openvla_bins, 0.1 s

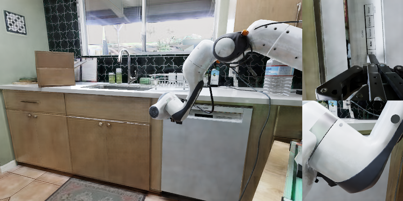R 199 94 1125, 54 9 83, -15 99 -1, 0. Camera 181, 1 -98 -21

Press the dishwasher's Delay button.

148 130 121 127 128 129 0
